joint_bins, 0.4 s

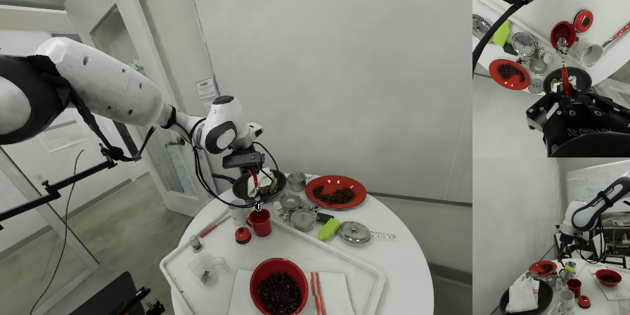R joints -12 32 15 -102 4 150 -34, 736 35 253, 31 16 -94, -51 86 -2, 17. Camera 293 -458 615, 56 74 -39, 70 -66 -25

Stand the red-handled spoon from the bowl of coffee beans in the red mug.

130 128 126 128 130 128 127 0
